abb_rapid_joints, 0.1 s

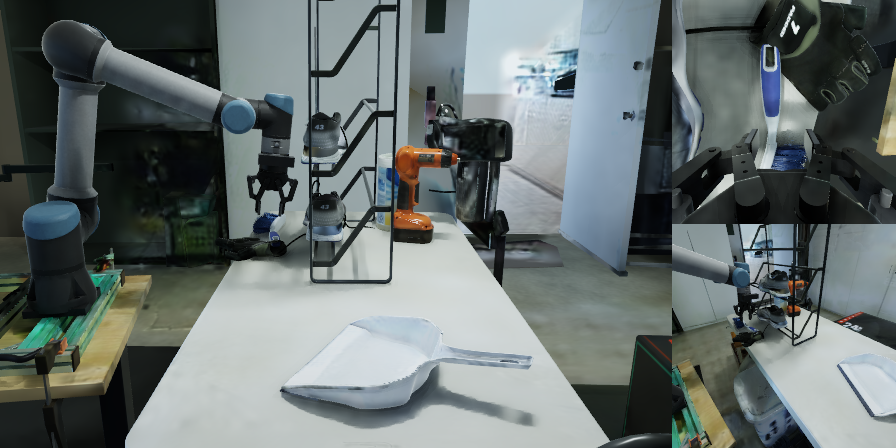R joints -179 -80 103 -106 -90 90, 502 142 88, -12 0 -99, -99 -2 12, 48. Camera 462 -1319 447, 14 95 -27, 99 -15 0
MoveAbsJ [-179.0,-80.1,102.9,-106.0,-90.1,89.8], vmax, fine, tool0;
g_MoveTo 48.4;

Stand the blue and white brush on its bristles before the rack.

MoveAbsJ [-179.1,-80.0,102.9,-105.9,-90.1,89.8], vmax, fine, tool0;
g_MoveTo 48.5;
